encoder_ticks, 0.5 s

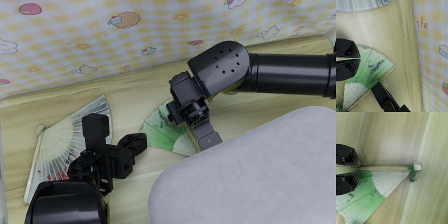R joints -59 -24 90 -94 42 -33 77, 307 -8 22, 0 0 -100, -30 95 0, 11. L joints 29 5 -2 -142 -3 74 -31, 281 107 47, 45 -49 -75, -37 -86 34, 0. Camera 137 63 889, 23 -4 -97, -17 -99 0
1380,1780,3069,982,2526,1669,2923,11,2378,2102,2020,432,2011,2890,1690,0

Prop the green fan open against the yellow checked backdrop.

1385,1770,3064,974,2527,1682,2924,7,2372,2108,2024,439,2058,2892,1725,0
